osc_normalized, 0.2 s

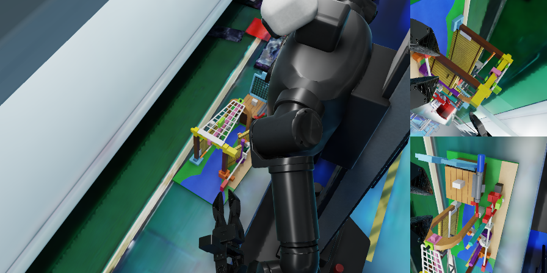R 178 -212 224, 27 50 -82, -18 87 46, 28. L 136 199 106, 50 -87 2, -72 -40 57, 28. Camera -68 731 1265, 26 -50 -83, -89 -46 0

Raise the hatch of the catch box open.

[0.006, 0.050, -0.050, -0.105, 0.153, -0.010, 0.40, 0.038, 0.035, -0.009, 0.130, -0.099, -0.150, 0.36]
